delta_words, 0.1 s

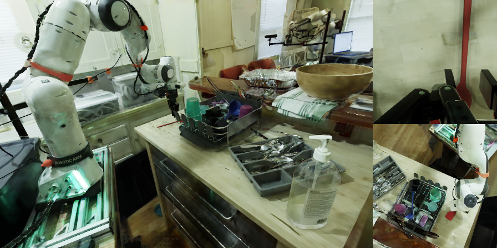R -121 434 1064, -1 100 -3, -43 2 90, 28. Camera 490, -4 43 90, 99 10 0

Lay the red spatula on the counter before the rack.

R right 5 down 1 away 7 tipaway 1 tipright 1 close 1
